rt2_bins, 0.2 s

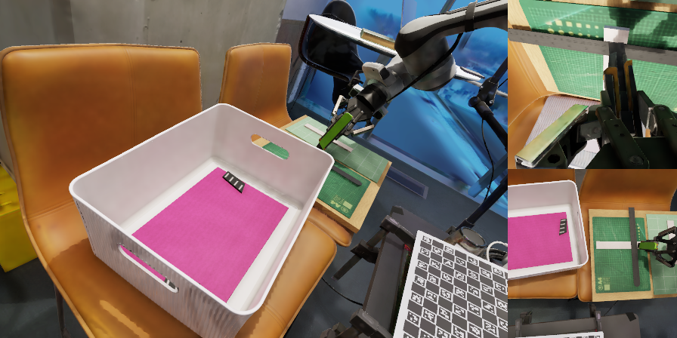R 590 -302 119, 23 63 -75, -97 6 -25, 32. Camera 455 442 440, 33 -73 -60, -77 -57 27

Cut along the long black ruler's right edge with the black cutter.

0 125 128 128 128 128 128 254
